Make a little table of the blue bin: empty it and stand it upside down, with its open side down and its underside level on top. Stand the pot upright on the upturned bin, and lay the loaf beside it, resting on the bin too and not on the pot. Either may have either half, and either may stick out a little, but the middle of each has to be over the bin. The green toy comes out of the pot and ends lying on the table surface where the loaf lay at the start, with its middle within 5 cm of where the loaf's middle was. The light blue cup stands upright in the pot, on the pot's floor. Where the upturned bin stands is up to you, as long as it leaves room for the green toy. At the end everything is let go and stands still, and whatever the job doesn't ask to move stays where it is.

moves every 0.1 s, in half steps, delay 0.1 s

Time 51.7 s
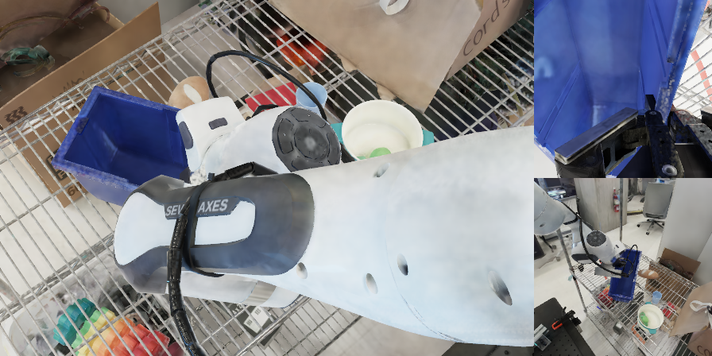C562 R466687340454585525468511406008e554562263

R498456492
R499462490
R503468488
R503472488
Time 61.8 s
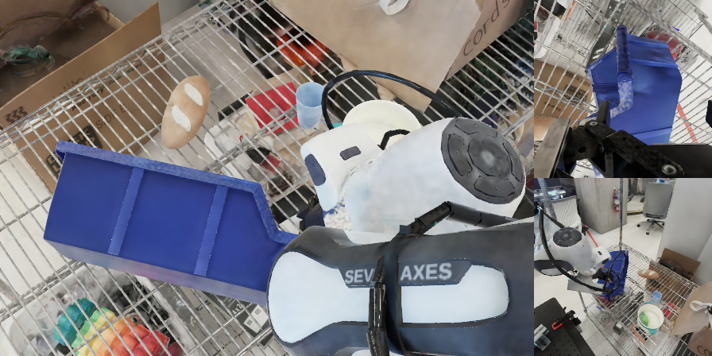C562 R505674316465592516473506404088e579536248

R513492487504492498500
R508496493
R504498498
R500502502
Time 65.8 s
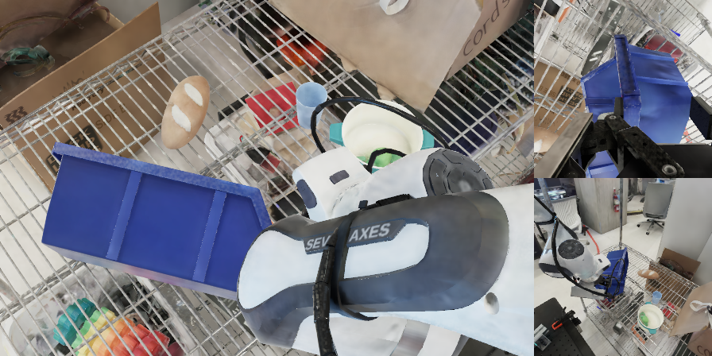C562 R503684316465592516476508403062e572541255

R502486502
R500494502
R496502504
R494510506
R490520507
R487528509
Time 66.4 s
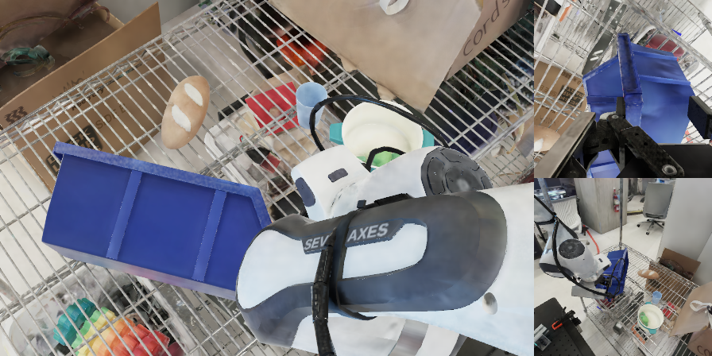C562 R503685317465592516475508403062e572542255

R487534511
R500500500500500500500
hold
R506492498
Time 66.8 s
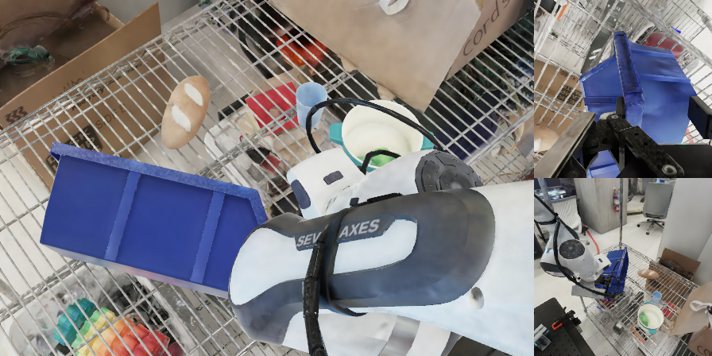C562 R502685316465592516475507403062e571542256

R506492498
R506492496500500500526
R506492498500500500526
R506492498500500500524
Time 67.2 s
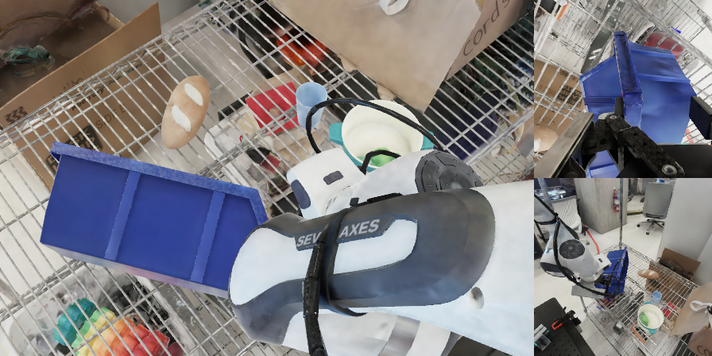C562 R502685316465592516475507403069e571542256

R506492496500500500514
R506492496500500500505
R506492498
R506492496
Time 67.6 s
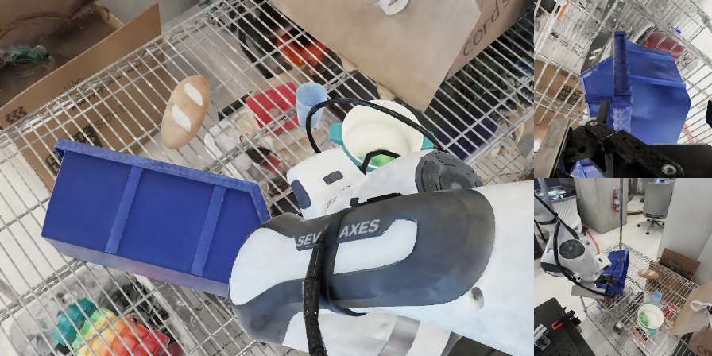C562 R502685316465592516475507403088e571542256

R506492496
R506492496
R504494498
R502498498
hold
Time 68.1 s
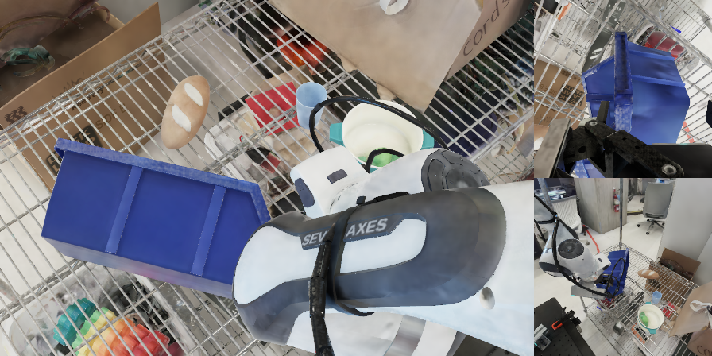C562 R502684316464592516474507404088e572542255

hold
hold
hold
hold
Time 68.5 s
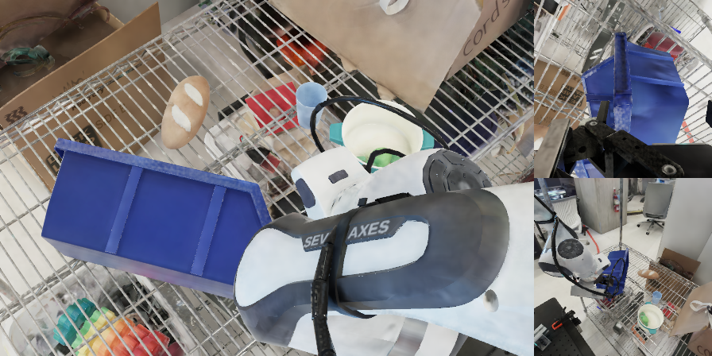C562 R502684316464592516475507404088e573541255

hold
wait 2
R498506502500500498500
R496510504
R494518504502500496500
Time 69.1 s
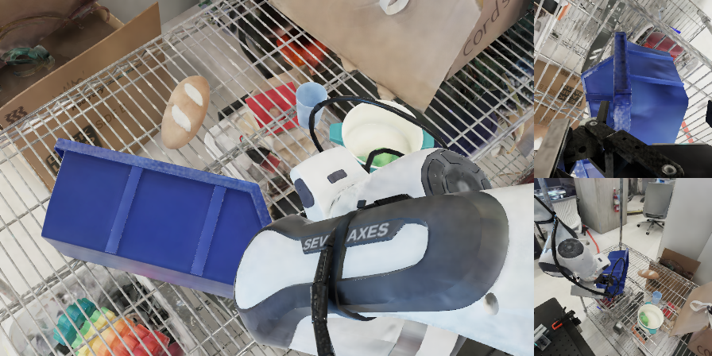C562 R502684316465592516475507403088e572541255

R492524506
R489532509
R487536513
R481538517
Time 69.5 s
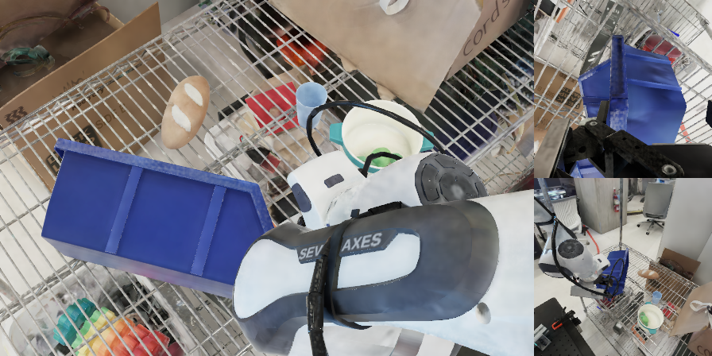C562 R502686315466593515476507403088e571542255

R479540519
R479538521
R481536521
R485528521506502500500
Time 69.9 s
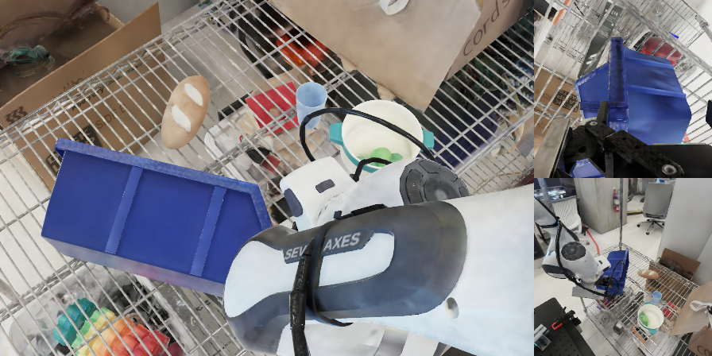C562 R501690316466593515476506403088e569545257

R489520519506502500500
R491514517506502500500
R491510515506500500500
R493508516506500500473
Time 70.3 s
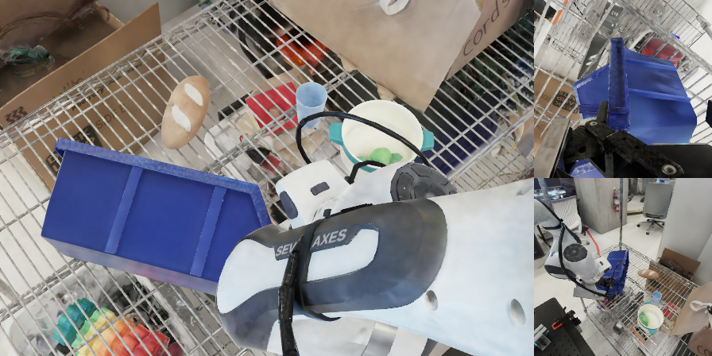C562 R500692316467593515475507403088e567547258

R493508516506500500473
R495508514504500500476
R497508510502500500484
R500508508502500500484
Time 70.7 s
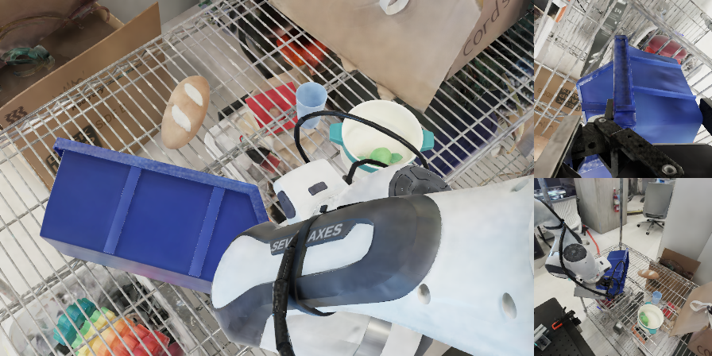C562 R499692317466593517475508404078e567547259

R500508506502500498484
R502508504
R504508502
R506508500
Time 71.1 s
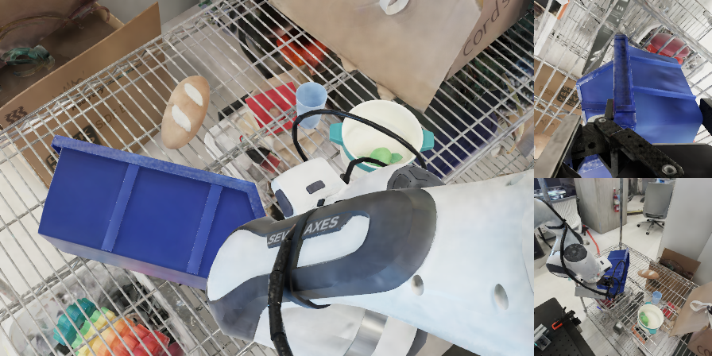C562 R498692318466592518475509404078e566548259

R506508498
R506506498
R506504498
R506504498
R506504498
R506504498
R506504498
R506504498
R506504498
R506504498
R506504498
R506482504490502499490
R506458508482502499490
R500436506466508504490
R494412498453516509490
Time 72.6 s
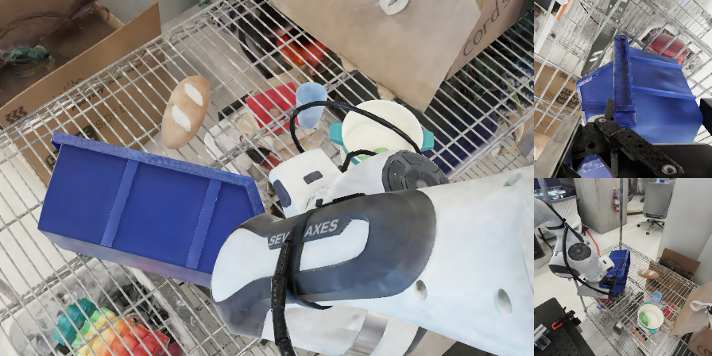C562 R498691321466593514475506403078e566547259

R491400487445520517490
R491394483441524520490
R491398483441522522490
R493402486440522524490
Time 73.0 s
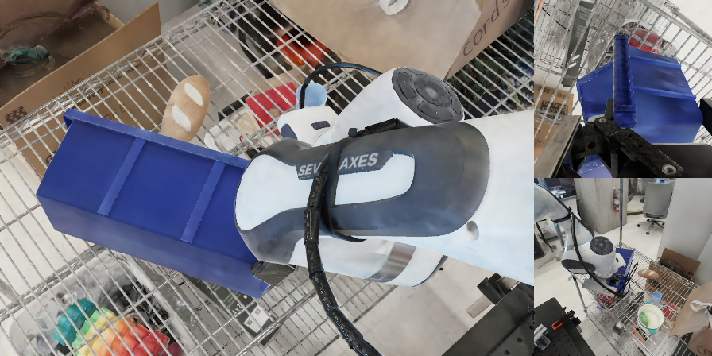C562 R497684323461592496467481407078e571544259

R489412479440522526490
R484420473440522530490
R476428464440522532490
R468434460440520532490
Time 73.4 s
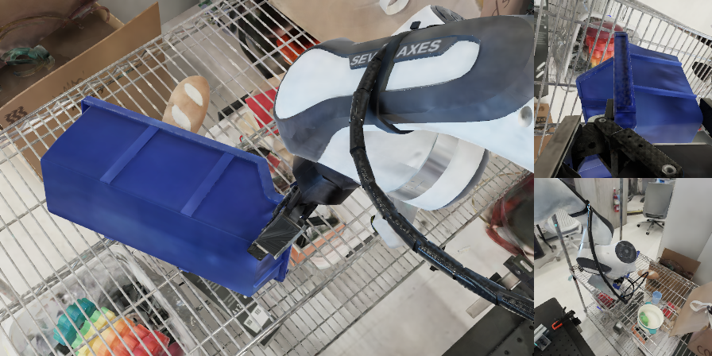C562 R496677323449583477462454420078e576543264

R466448460440518534490
R464460460440516534490
R466472462442516537490
R468478462442514539490
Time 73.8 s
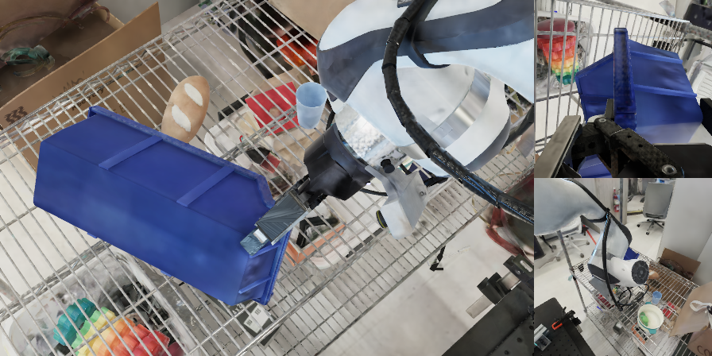C562 R494673320434565463463429440078e577546270

R470486462443512541490
R474490462445512543490
R474498462445510543490
R474502462445510545490
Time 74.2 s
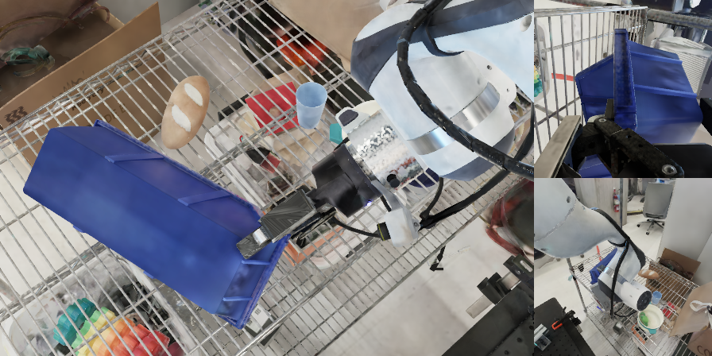C562 R491676317421542456473411463078e576554279

R474510462447510545490
R476516462449508545490
R478512467458506537490
R482504473464502532490
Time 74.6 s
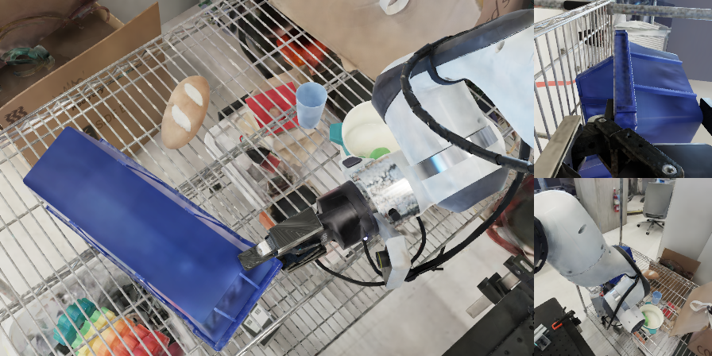C562 R489683313412516456489402486078e575567290

R483488479475500520490
R487474483483496513490
R489466485488494507490
R491460487490494503490
